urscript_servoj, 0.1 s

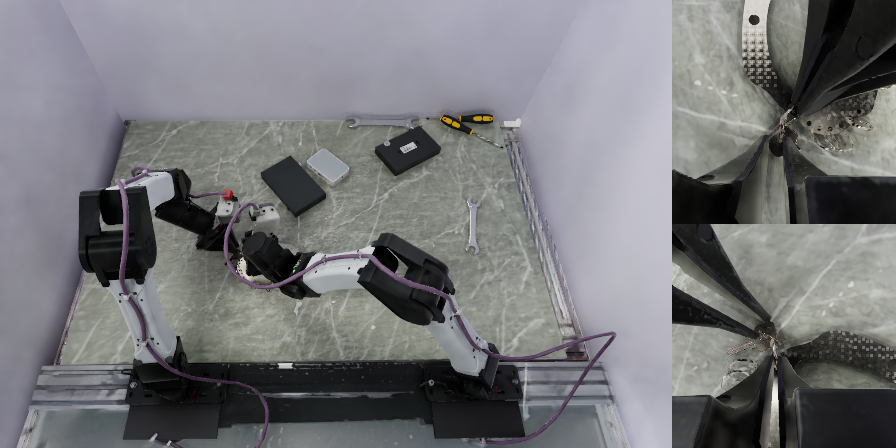R joints 64 127 77 17 22 36, 293 186 32, 69 53 -50, 42 -85 -33, 4. L joints 5 116 72 -61 51 99, 314 220 32, -10 -79 -61, -99 2 13, 12. Camera -175 7 957, 51 -3 -86, -1 -100 3
servoj([1.1094, 2.2174, 1.3446, 0.3036, 0.3881, 0.6271]) # right
rq_move(244) # right
servoj([0.0829, 2.0208, 1.2562, -1.0675, 0.8856, 1.7250]) # left
rq_move(221) # left

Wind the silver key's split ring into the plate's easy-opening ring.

rq_move(255) # right
servoj([0.0848, 2.0168, 1.2287, -1.0365, 0.8948, 1.6978]) # left
rq_move(218) # left
